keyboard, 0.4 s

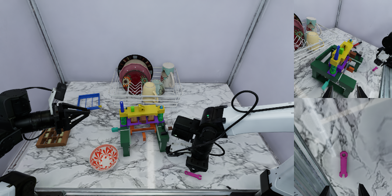R 183 575 295, 0 100 0, 33 0 94, 37. L -211 394 387, 86 19 48, 52 -25 -82, 32. Camera 652, 1 64 77, 100 -2 0

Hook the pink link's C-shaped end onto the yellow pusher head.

R> d1 f9 w1
